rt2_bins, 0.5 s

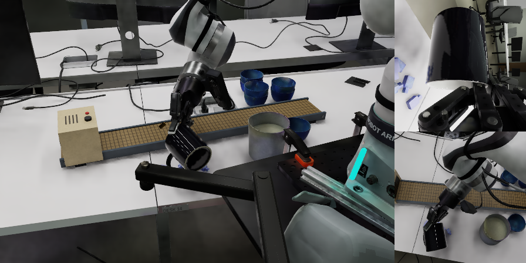R 394 291 144, -71 59 -39, -19 37 91, 10. Camera -384 528 667, 79 -30 -54, -36 -93 0

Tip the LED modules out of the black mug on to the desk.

0 131 152 130 170 73 149 255
